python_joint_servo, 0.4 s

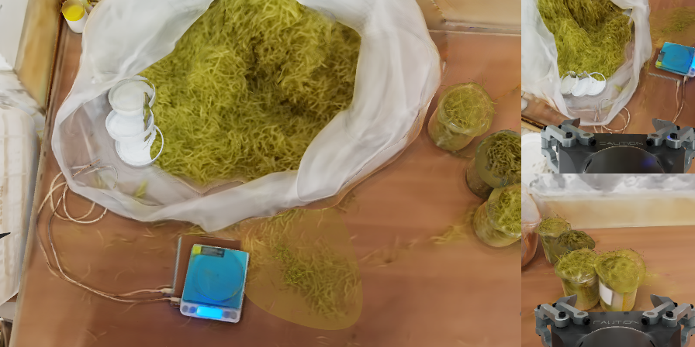R joints -131 52 94 132 67 -31 -3, 337 -481 152, 83 -8 -55, -8 -100 3, 101. L joints 145 -14 -137 -112 -32 30 80, 357 372 264, 36 -40 -84, -90 -37 -21, 101. Camera 133 -27 1250, 29 3 -96, 10 -100 0
right.servo_j([-2.280, 0.900, 1.636, 2.306, 1.169, -0.543, -0.052])
right.gripper.move(0.101)
left.servo_j([2.525, -0.237, -2.387, -1.961, -0.557, 0.531, 1.393])
left.gripper.move(0.101)

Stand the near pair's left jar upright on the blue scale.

right.servo_j([-2.284, 0.837, 1.487, 2.423, 1.277, -0.463, 0.315])
left.servo_j([2.572, -0.085, -2.491, -2.055, -0.461, 0.610, 1.476])
